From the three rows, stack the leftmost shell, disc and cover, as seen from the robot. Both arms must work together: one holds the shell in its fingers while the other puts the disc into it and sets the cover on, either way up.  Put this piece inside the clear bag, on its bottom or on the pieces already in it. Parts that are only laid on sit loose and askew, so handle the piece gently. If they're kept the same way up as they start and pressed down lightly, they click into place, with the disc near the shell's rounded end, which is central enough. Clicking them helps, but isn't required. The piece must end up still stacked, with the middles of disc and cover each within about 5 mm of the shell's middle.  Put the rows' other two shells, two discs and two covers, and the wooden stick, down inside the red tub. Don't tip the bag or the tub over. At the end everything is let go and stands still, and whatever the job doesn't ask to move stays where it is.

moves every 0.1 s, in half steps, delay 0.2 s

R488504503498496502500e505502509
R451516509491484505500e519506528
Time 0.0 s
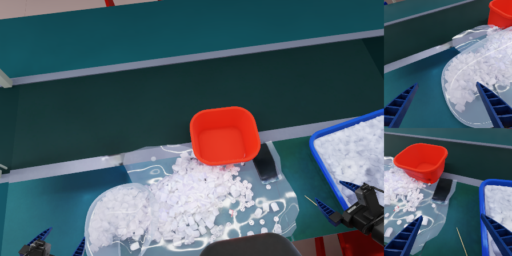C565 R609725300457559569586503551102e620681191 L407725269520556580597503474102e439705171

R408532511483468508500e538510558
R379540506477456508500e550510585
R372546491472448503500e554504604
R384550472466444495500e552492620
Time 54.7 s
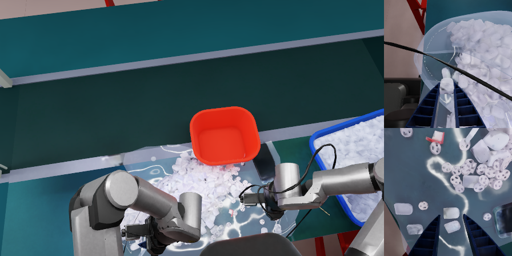C565 R570769295500600500502500600039e614651286 L455756266438577489489506599021e455652282

hold
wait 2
L490510499e492512499
L464536498e466534497
L435562489e439556490
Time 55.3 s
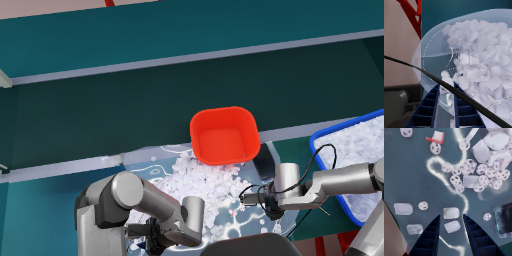C565 R570769295500600500502500600039e614651286 L454757266437577490492507599021e453657282

L418574474e432562481
L421568464e446548478
L443546466498498502490e477522490
L476518481e512494505
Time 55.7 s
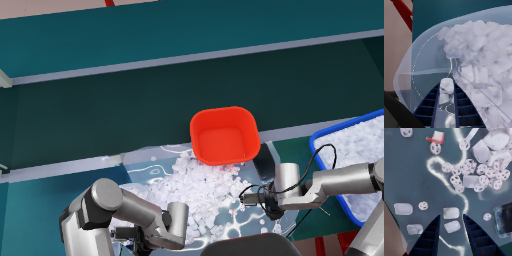C565 R570769295500600500502500600039e614651286 L439771263437577491493506600021e442668278

L497504494e528476517
Le532470519
Le532470519
Le532470519
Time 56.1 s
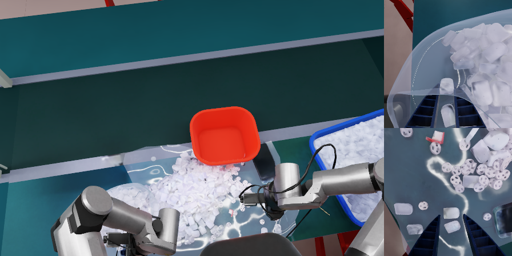C565 R570769295500600500502500600039e614651286 L436773261436576490492507599021e436672275

L500498500500500498514
L500498500500500500510
L502498500500500500506
hold
hold
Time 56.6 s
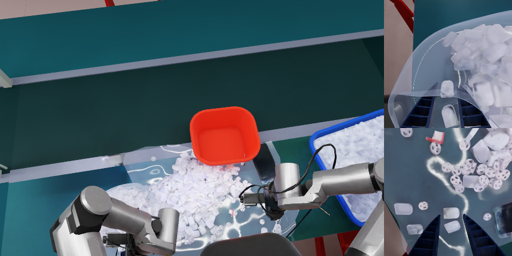C565 R570769295500600500502500600039e614651286 L436773261436576490492507599030e436672275

hold
hold
L514490505e509488507
L545464517500500496500e538460524
L576434522e567428535
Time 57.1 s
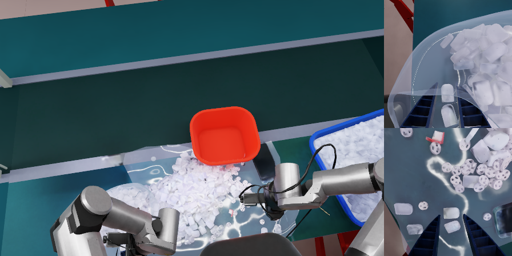C565 R570769295500600500502500600039e614651286 L437772261436576490492507599030e439669277

L582414520e585412533
L567418509502504502500e582414522
L540444504e559440510
L516476502e526474503
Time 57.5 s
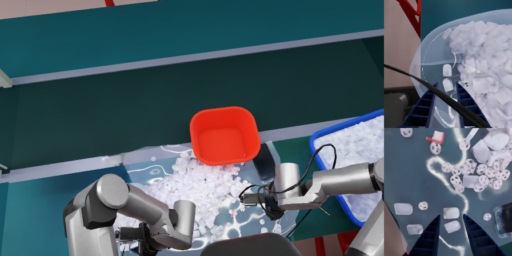C565 R570769295500600500502500600039e614651286 L452757264437577489492507599030e450658281

L502494500
hold
hold
hold
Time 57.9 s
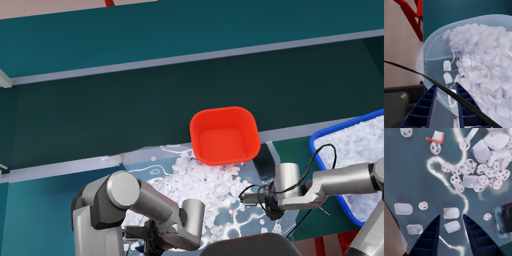C565 R570769295500600500502500600039e614651286 L454754264437577491493506600030e455652282

R500506500
R502514500
R502518500
R500514500e513530489
R498512500e516534486
R498512500
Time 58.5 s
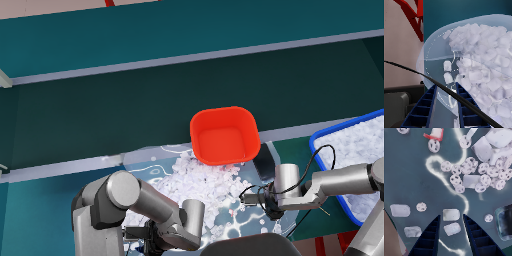C565 R571772295500600500502500600039e614653285 L454754264437577490493506600030e455652282

R500512500
R500510500
R498508500e507518493
R498506500500498500484e507516493
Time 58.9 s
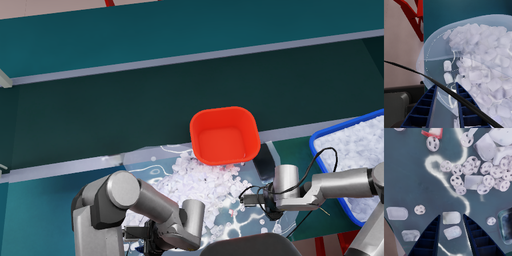C565 R571774295500600500503500600039e615657284 L454754264437577490493506600030e455652282

R498502500500500500484
R500502500500500500491
R500502500500500500494
R500502500500500500494
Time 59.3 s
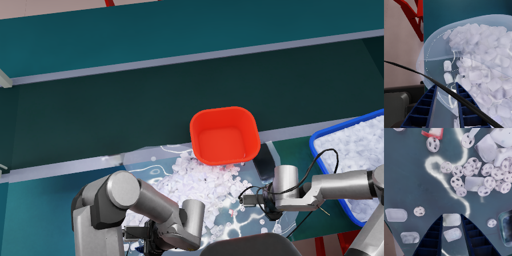C565 R570775295500600500502500600030e616659283 L454754264437577490493506600030e455652282

R500502500500500500494
R500490500500500500504
R500478500
R500474502
R500486504
R500496502500500500490
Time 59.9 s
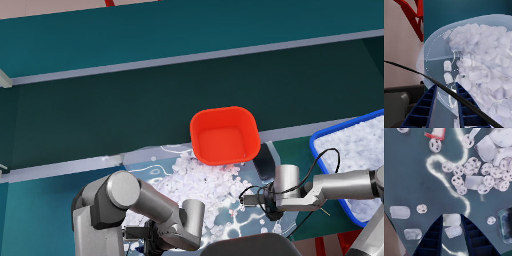C565 R571772295500600500502500600030e617657283 L454754264437577490493506600030e455652282

hold
R500498502500500500504
hold
hold
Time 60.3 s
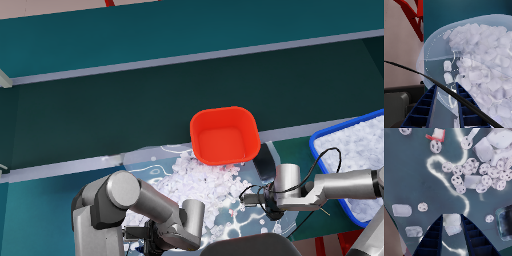C565 R571771295500600499502501600030e617656283 L454754264437577490493506600030e455652282

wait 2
R499486534504510496500e493494507
R488444613515534493500e476480522
R461384685524558496500e456462536
R431336698526570503500e444450538
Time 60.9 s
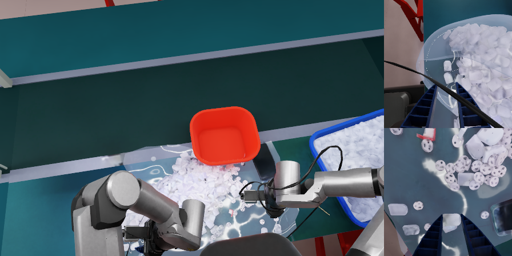C565 R571767304504600502514497599030e614654285 L454754264437577490493506600030e455652282

R416326654519562512500e446448533
R433372590511538513500e464462520
R470444537505514507500e483484508
R491490507
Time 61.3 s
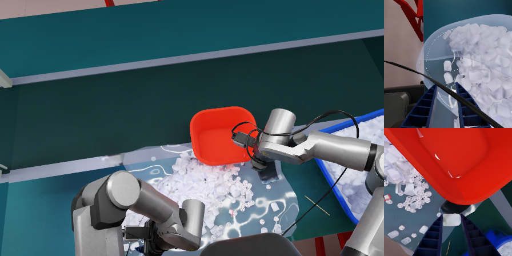C565 R558736335502599514555487583030e607647290 L454754264437577490493506600030e455652282

R498502498
R498502498
R498502498
R498502498
R498502498
hold
R493508505500504502500e496504504
R482522520502512504500e485516511
R468542541503520510500e470532517
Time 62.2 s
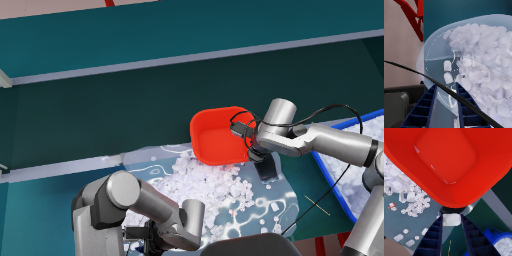C565 R556735336501599514556488582030e604646292 L454754264437577490493506600030e455652282

R456562556505528515500e460548522
R451580563505536515500e447560523
R450592561504540517500e440568520
R454598556504542517500e438574514
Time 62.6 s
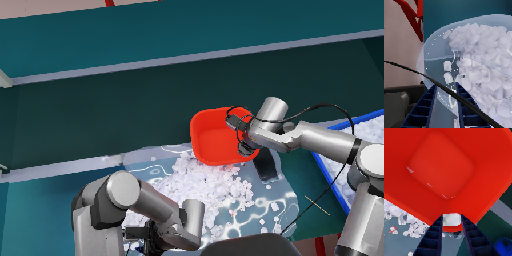C565 R548746347496598518573491568030e596654295 L454754264437577490493506600030e455652282

R465600547505540513500e439574506
R470596535505536511500e442568500
R477584524503530508500e450558495
R488564515501524506500e463546492
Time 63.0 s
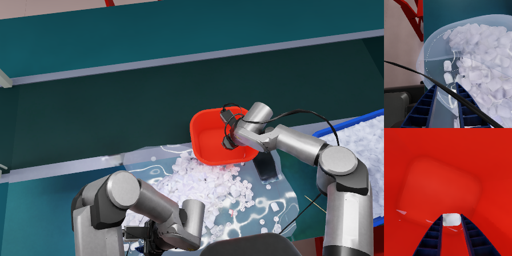C565 R539766357491597524590498544030e585668297 L454754264437577490493506600030e455652282

R495538508502516504490e479528494
R498514504502506502504e494510497
hold
hold
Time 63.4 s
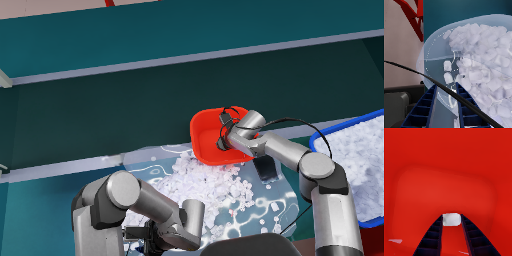C565 R537775359491596526594500533030e579675296 L454754264437577490493506600030e455652282

R502500502500500500490
R502500502500500500504
hold
hold
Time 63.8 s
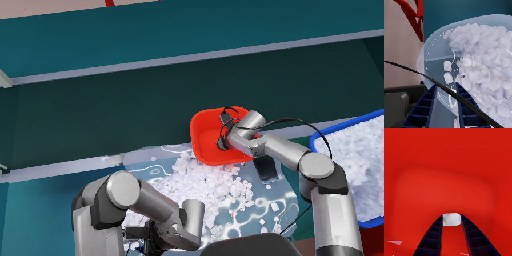C565 R537775360491596526594500533030e579675296 L454754264437577490493506600030e455652282

R498500500500500500490
R498498500500500500514
R500496500500500500510
R502496500500500500505
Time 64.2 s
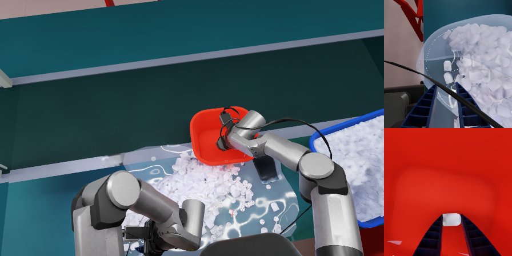C565 R537775359491596526594500533033e579675296 L454754264437577490493506600030e455652282

hold
R504498502
hold
hold
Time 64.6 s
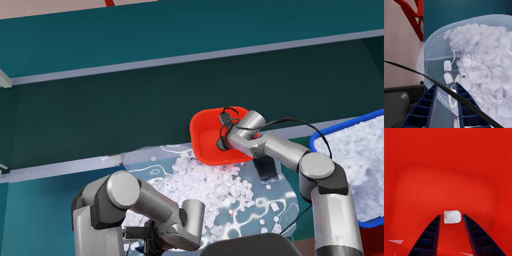C565 R537775359490596526594500533040e580674296 L454754264437577490493506600030e455652282

R504492502500496498500e506494503
R512472501501486494500e518478504
R522446500503470490500e533458507
R535424496503458486500e550440507
R546412485502452482500e556428502
R553406473500446480500e561422496
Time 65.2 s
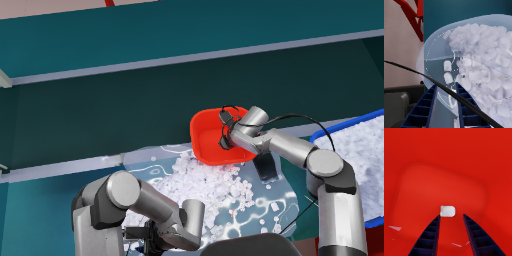C565 R541765359492596525586494551040e585667297 L454754264437577490493506600030e455652282

R560406460498444480500e564420486
R563412450496448479500e563422478
R560424444494452481500e557430474
R552438445494458483500e549442473
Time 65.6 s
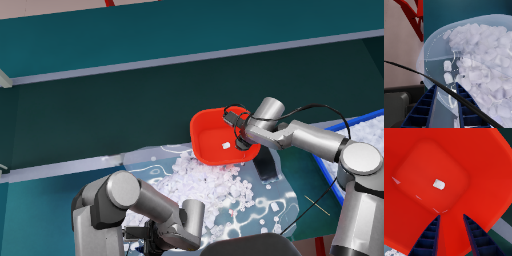C565 R553746350497598521557484581040e597652295 L454754264437577490493506600030e455652282

R543454454495468487500e539458474
R525472470499482494500e524474482
R511490487500494498500e511490493
R502500496
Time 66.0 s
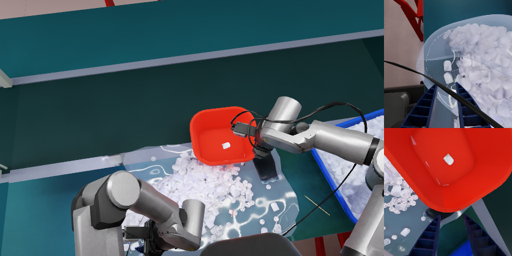C565 R562736341501598517535483592040e605643291 L454754264437577490493506600030e455652282

hold
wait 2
R513520489498492496500e504504498
R543570456495468487500e521516490
R572622401490444483500e540528478
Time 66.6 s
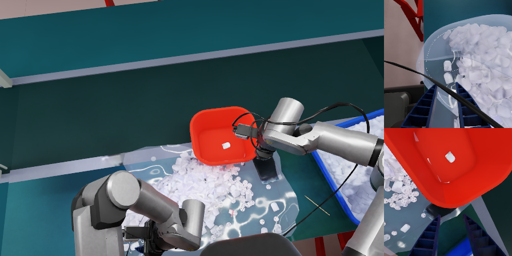C565 R563737340502598518532483593040e608643289 L454754264437577490493506600030e455652282

R581650339479428486500e552534467
R565640300472424495500e552532463
R541604299470436503500e544524464
R521558355477460506500e529514475
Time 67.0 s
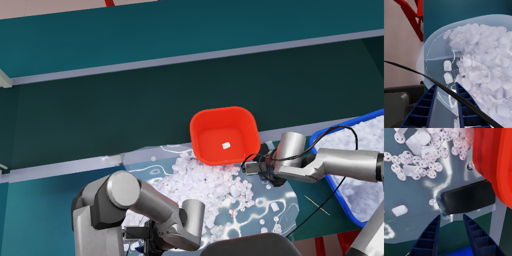C565 R576764314503599510480491598040e614647285 L454754264437577490493506600030e455652282

R506520438489486505500e513506489
R501504486
hold
hold
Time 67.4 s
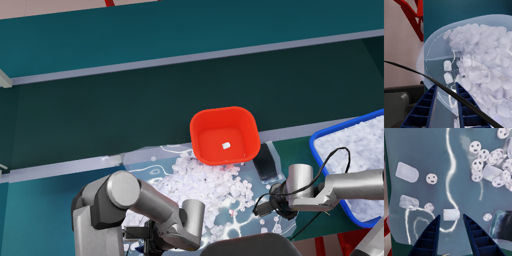C565 R579771296500600500464500593040e619650281 L454754264437577490493506600030e455652282

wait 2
R500506502
R502512502
R500510500
R500510498e511524489
R498512498e513530487
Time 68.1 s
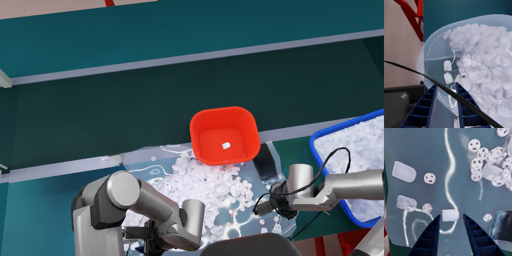C565 R579772296500600500464500593039e619652281 L454754264437577490493506600030e455652282

R500512496
R500510498
R500508498
R498506498500500500484e505514494
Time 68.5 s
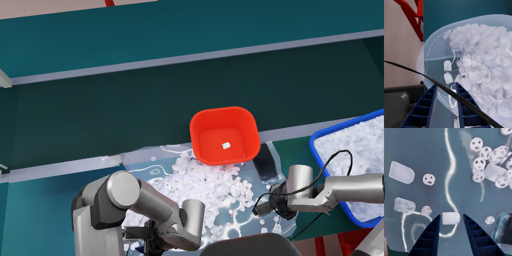C565 R579774296500600500464500593039e621655279 L454754264437577490493506600030e455652282

R498502498500500500484e505512494
R498502498500500500490
R498500498500500500494
R498498496500500500494
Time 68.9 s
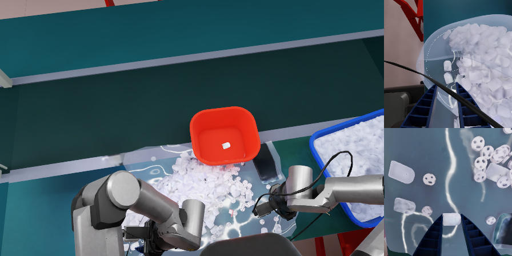C565 R580774296500600500464500593030e621656279 L454754264437577490493506600030e455652282

R498498498500500500494
R500488500500500500504
R500476500
R500474500
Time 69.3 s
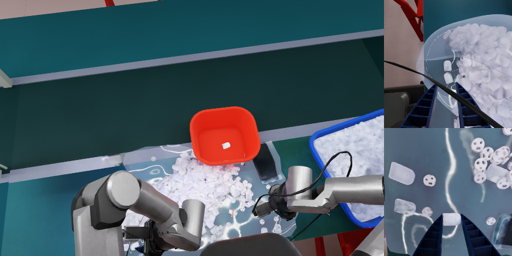C565 R579774295500600500465500594030e621655279 L454754264437577490493506600030e455652282

R500484500
R500494500
hold
hold
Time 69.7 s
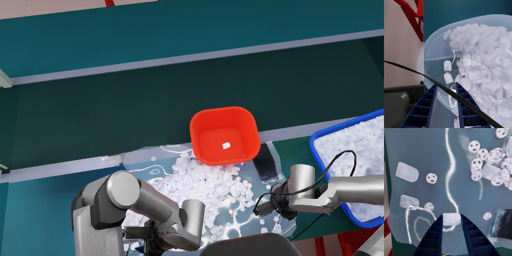C565 R579770296500600500465500593030e622653278 L454754264437577490493506600030e455652282

hold
R493486533504508498500e493496507
R474448614518532500500e480486520
R444394695534556505500e464472535
R419348719537566514500e456462538
R413338684532560521500e459460532
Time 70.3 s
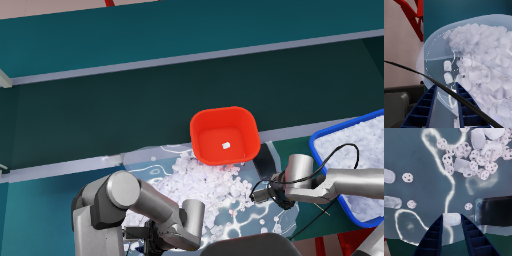C565 R575760316501599511488489599030e619650281 L454754264437577490493506600030e455652282

R436380616520538518500e472470519
R471448545509514509500e487488509
R493490509
hold
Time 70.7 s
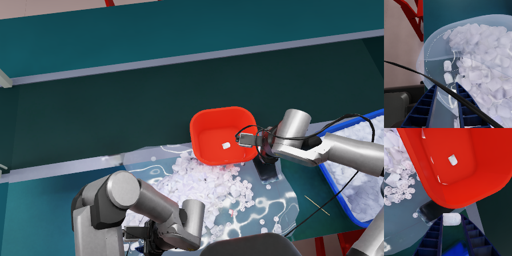C565 R562736341496596527519475595030e613645286 L454754264437577490493506600030e455652282

hold
hold
R495506506500504500500e493504505
R482516522500514504500e482516516
R462532540501526512500e465530527
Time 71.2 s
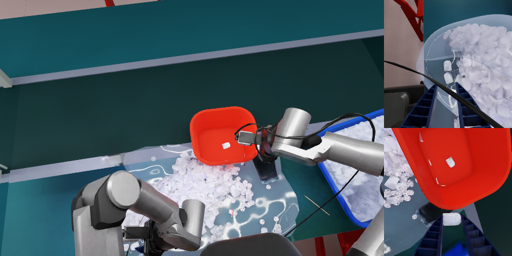C565 R562736342496596527521475594030e611646287 L454754264437577490493506600030e455652282

R446546553502538518500e452544533
R436562558502548520500e440558536
R426574557500554522500e426570535
R421584548498556524500e419574528
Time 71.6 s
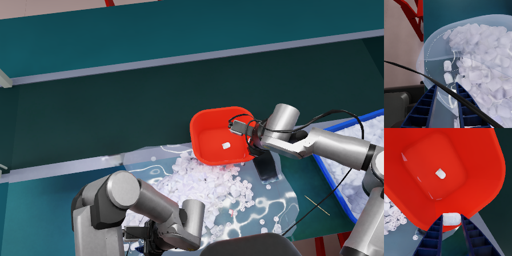C565 R553745352492595530549477584030e603653292 L454754264437577490493506600030e455652282

R424588536498558524500e418576518
R429590523496556522500e421574508
R437586510494550519500e426568500
R448574501494544517500e436556495
